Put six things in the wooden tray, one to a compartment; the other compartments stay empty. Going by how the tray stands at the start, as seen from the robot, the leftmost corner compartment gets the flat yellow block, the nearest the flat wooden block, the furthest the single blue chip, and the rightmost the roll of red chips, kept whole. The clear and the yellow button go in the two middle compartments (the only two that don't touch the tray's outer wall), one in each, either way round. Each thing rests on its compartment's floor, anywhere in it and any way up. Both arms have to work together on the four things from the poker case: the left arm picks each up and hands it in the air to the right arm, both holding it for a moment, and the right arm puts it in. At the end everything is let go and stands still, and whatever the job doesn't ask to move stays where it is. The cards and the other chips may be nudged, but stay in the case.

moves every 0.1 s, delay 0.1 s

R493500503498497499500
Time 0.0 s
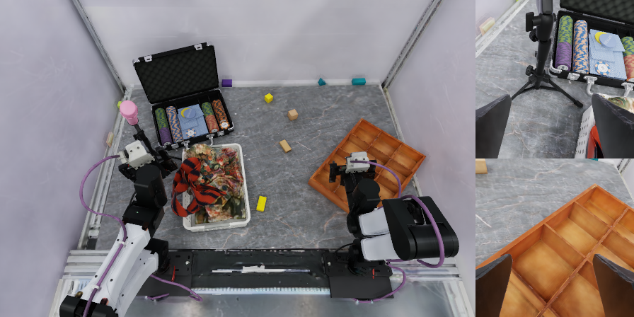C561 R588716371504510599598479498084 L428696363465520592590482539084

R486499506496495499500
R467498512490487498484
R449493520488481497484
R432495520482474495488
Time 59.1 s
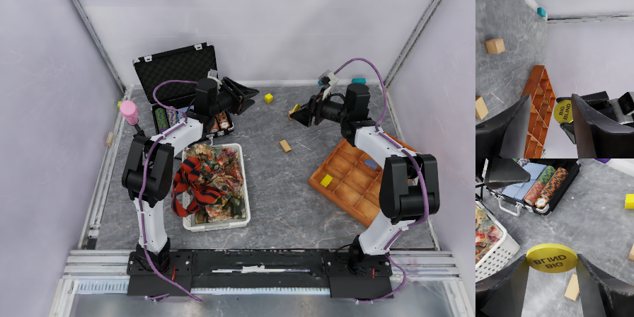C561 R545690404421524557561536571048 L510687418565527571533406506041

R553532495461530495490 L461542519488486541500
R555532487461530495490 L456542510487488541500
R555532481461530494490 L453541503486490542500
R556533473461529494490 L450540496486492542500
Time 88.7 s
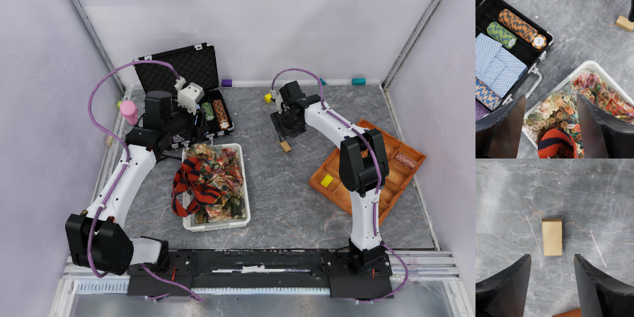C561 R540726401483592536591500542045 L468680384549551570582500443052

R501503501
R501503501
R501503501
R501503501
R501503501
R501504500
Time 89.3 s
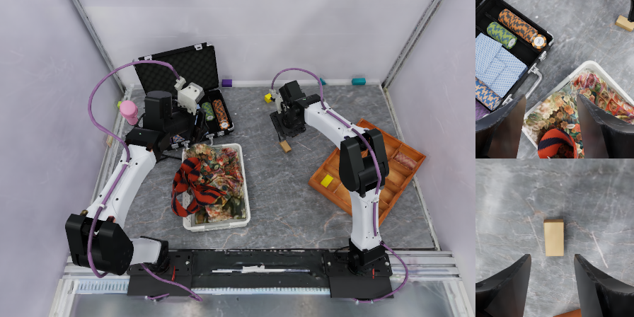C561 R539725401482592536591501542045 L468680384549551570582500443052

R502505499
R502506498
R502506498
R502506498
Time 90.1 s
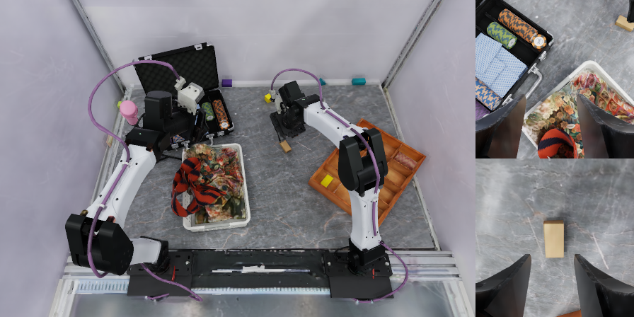C561 R539726401483592535591501542045 L468680384549551570582500443052

R501504499
R501508499500499500500
R502518499500498500500
R502529498500497500500
R502536498501497500500
R501538500501496500500
R500529503502497500500
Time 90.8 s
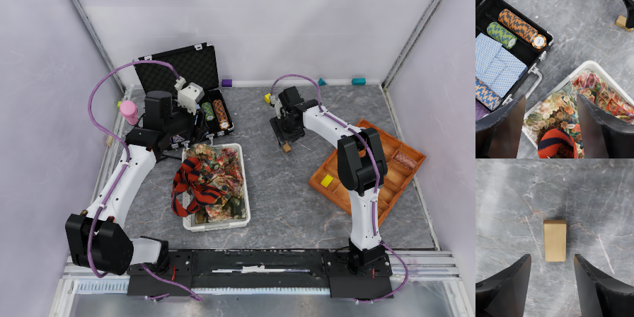C561 R540733399483593533590501543045 L468680384549551570582500443052

R499520506503498501500
R500510506504498501500
R500506504503499501500
R501506502
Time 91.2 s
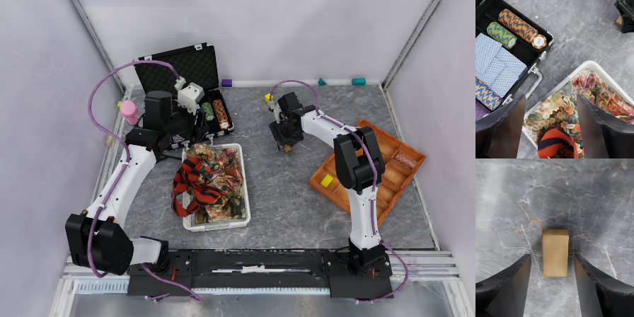C561 R539738399482593533590501544045 L468680384549551570582500443052

R501505502
R501505501
R502505501
R502504500
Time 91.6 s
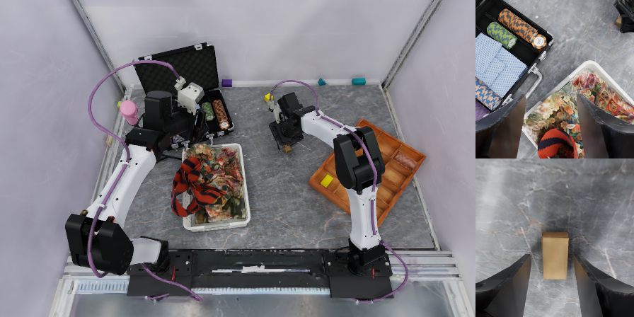C561 R539739399482592534589501545045 L468680384549551570582500443053

R501502501
hold
hold
hold
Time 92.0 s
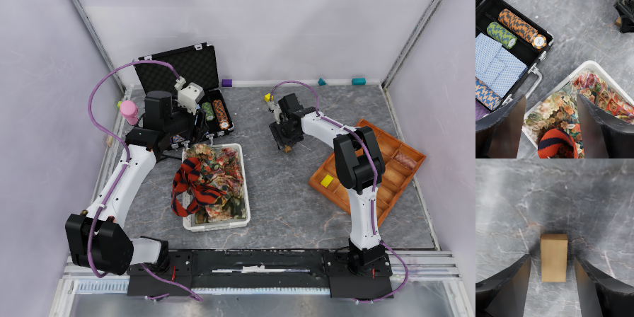C561 R539739400482592535589501545045 L468680384549551570582500443053

hold
R501501499500500500469
R501501499500500500469
R500501498499500500477
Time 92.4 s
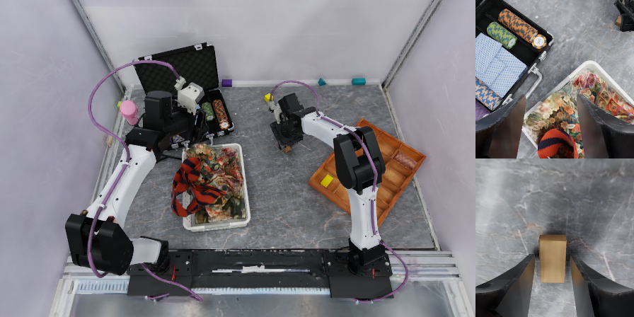C561 R540739401482592536589500545024 L468680384549551570582500443053

R499501497499499500490
R499501497499499500490
R499501497499499500490
R499496497
R499490497
R500474497
R501458496499501500490
R513442493499504500490
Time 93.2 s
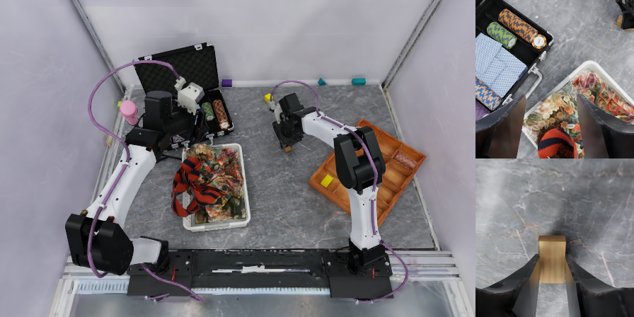C561 R540739400482592534589501545024 L468680384549551570582500443053

R524428494501508500490
R545426487503515501490
R561431481503522501490
R572444470503527500490
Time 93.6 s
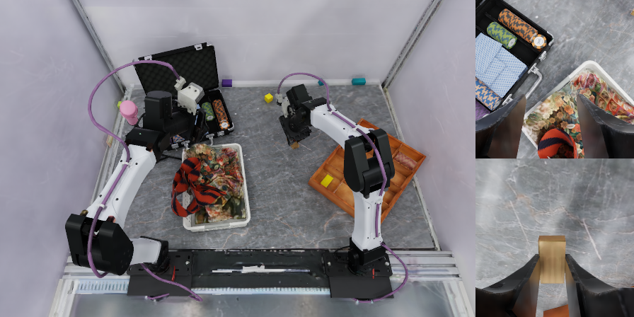C561 R548726398484593534592501540024 L468680384549551570582500443053

R576460459500529500490
R574472450499530499490
R571476447499531498490
R566479443500532498490
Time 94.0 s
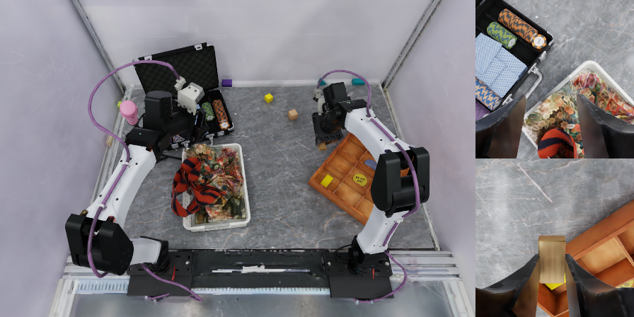C561 R571716386492592537599503514024 L468680384549551570582500443053

R563481440501532498490
R558488434501533498490
R555494430501534497490
R548501426500535497490
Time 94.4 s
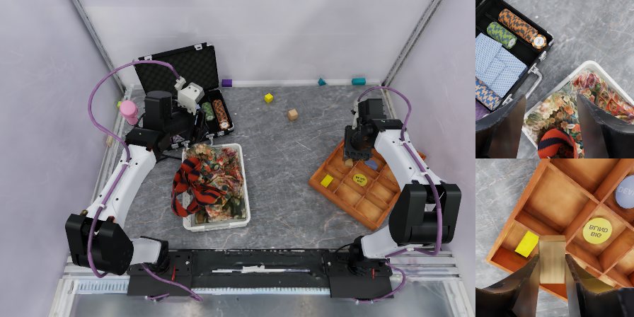C561 R592713365505592538598503479024 L468680384549551570582500443053

R542507424500536497490
R535512428500535497490
R529515431500533497490
R520512448500527497490
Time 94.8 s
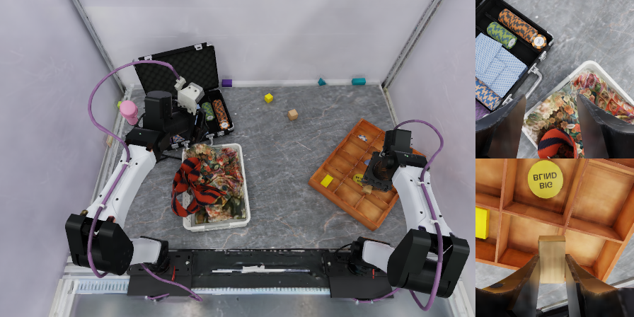C561 R602716344517592535587503451024 L468680384549551570582500443053

R514508462499521498490
R509502479499513498490
R506500489498508498490
R505498493498505498490
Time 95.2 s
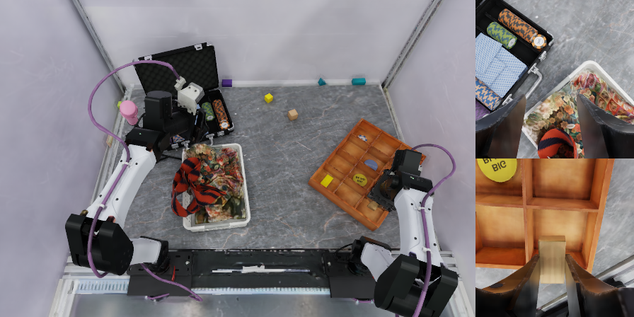C561 R606720334523592533577503437024 L468680384549551570582500443053

R504497494498504497490
R504497494498504497490
R504497494498504497490
R504497495498503498490
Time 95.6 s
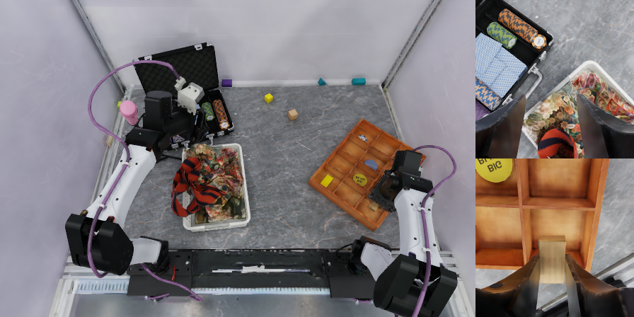C561 R606720333524592531576502435024 L468680384549551570582500443053

R503497497
R502497499
R501497501
R501496503
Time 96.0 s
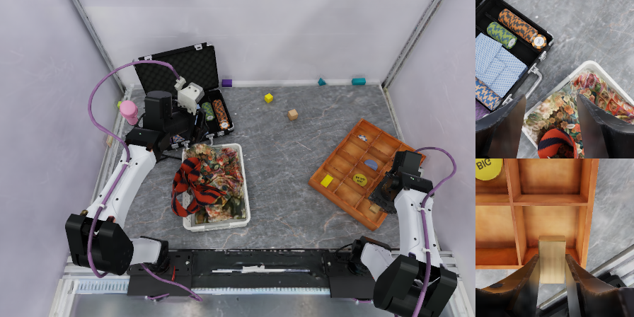C561 R607720331526592528575500433024 L468680384549551570582500443053

R501496503
R500497504
R500497504
R500497503
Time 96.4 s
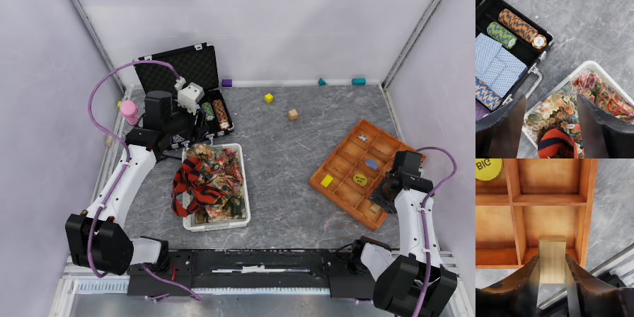C561 R607720332526592529574500433024 L468680384549551570582500443053

R501498502
hold
hold
hold
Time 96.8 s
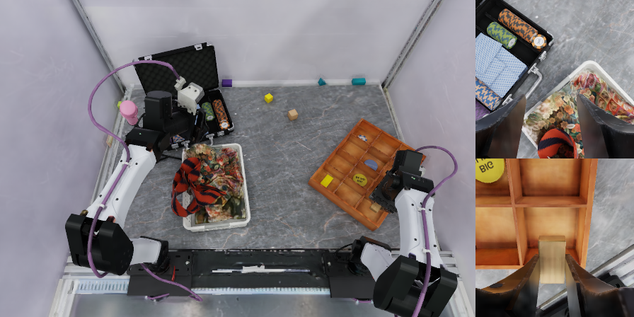C561 R607719332526592529574500433024 L468680384549551570582500443053

R500502501
R500503502
R501507504
R501511505
R502519505
R501526505
R500534502
R500538501
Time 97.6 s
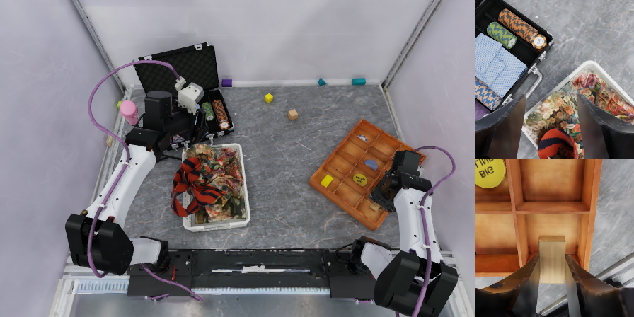C561 R608722333526592530574500433024 L468680384549551570582500443053

R500536501
R500534502
R500528503
R501525502
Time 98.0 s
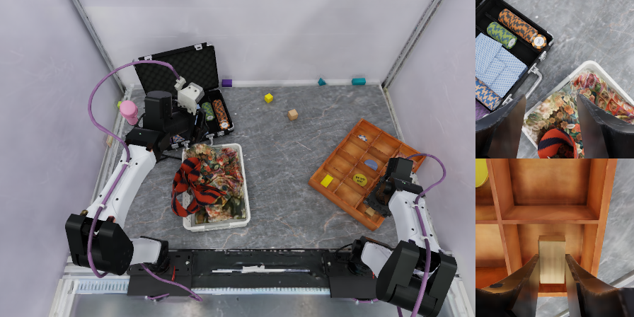C561 R607732332526593528574500433024 L468680384549551570582500443053

R501519502
R500515500
R499511500
R499510498
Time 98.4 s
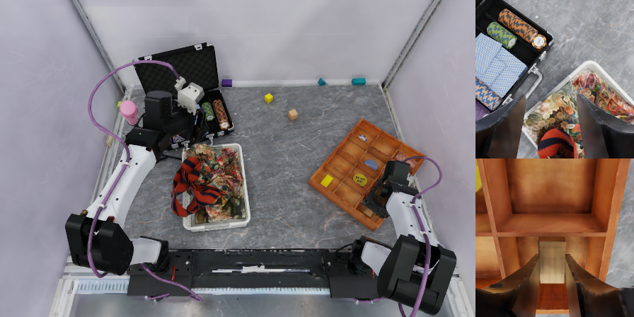C561 R608735333526592530574500433024 L468680384549551570582500443053

R499510497
R498510496
R498510495
R498509495
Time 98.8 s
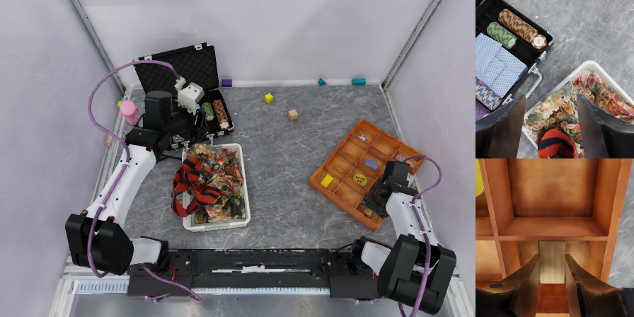C561 R608736334526592530574501433024 L468680384549551570582500443053

R499505498
hold
hold
hold
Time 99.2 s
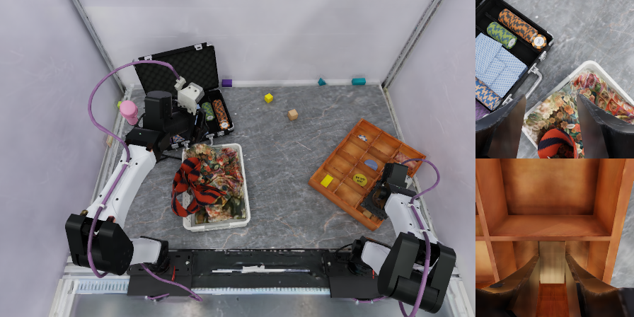C561 R607738333526592530574500433024 L468680384549551570582500443053

hold
R499500499500500500514
R499500499500500500512
R500500499500500500511
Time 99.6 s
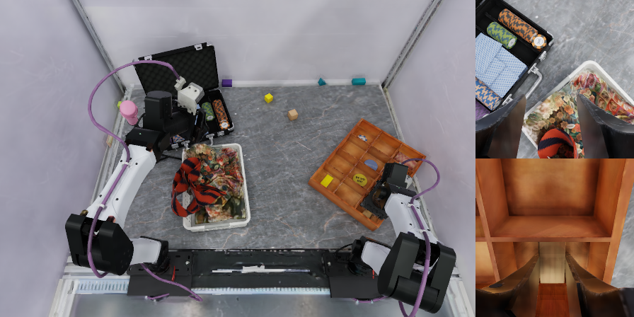C561 R608738333526592530574500433030 L468680384549551570582500443053

hold
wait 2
R500494500
R500489500
R500475500
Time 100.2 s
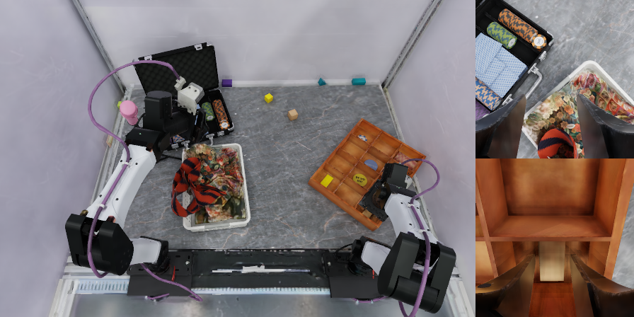C561 R607738333526592530574500433036 L468680384549551570582500443053

R500462500
R501444502
R500435500
R498438495
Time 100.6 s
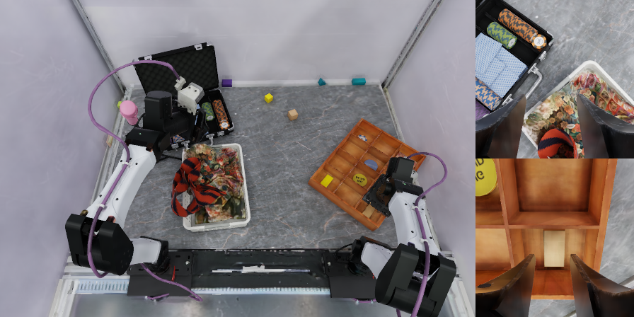C561 R608727335527591533574502433036 L468680384549551570582500443053

R496445490496500502500
R495461487494500502500
R495472487494500503500
R495484489495500502500
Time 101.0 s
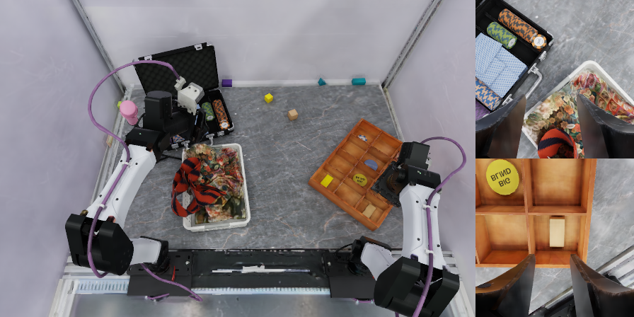C561 R608711336528590534575502433036 L468680384549551570582500443053

R497491491496500502500
R497495494497500501500
R499495497
R499494499
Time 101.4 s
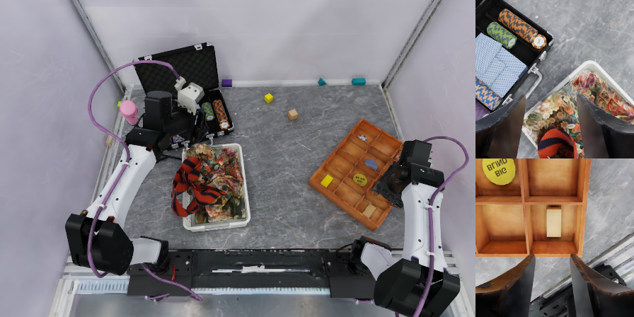C561 R608709333527591530574501433036 L468680384549551570582500443053

R500494499
R500494500
R500496500
hold
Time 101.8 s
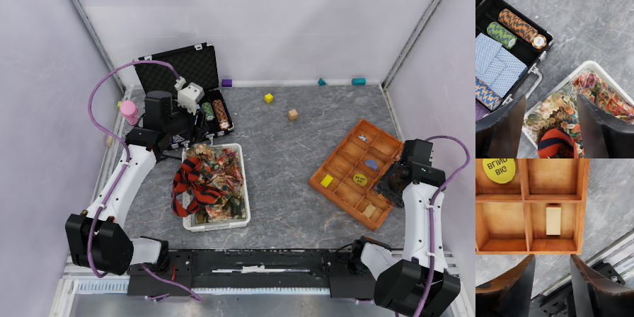C561 R607708333526592530574500433036 L468680384549551570582500443053

hold
hold
hold
hold
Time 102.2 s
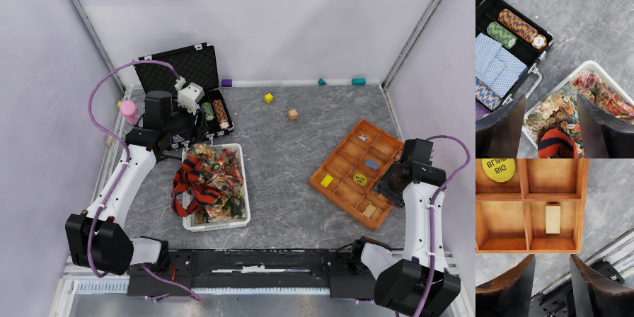C561 R607708333526592529574500433036 L468680384549551570582500443053

hold
hold
hold
hold
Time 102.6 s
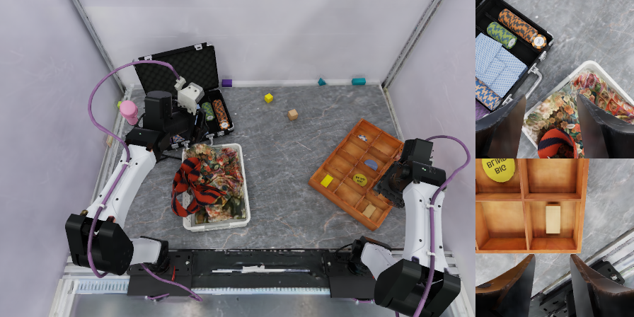C561 R607708333526592529574500433036 L468680384549551570582500443053

hold
hold
hold
hold
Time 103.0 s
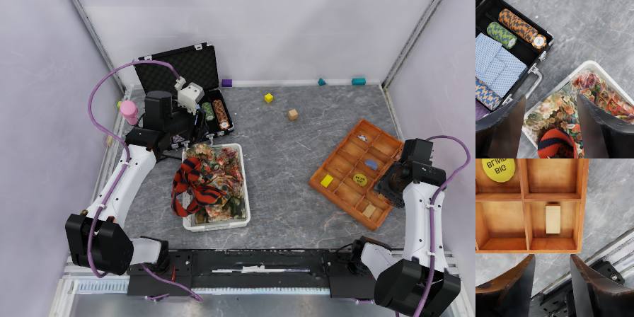C561 R607708333526592529574500433036 L468680384549551570582500443053

hold
hold
hold
hold
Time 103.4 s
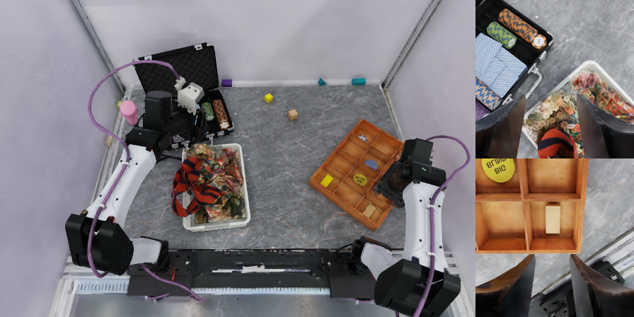C561 R607708333526592529574500433036 L468680384549551570582500443053

done
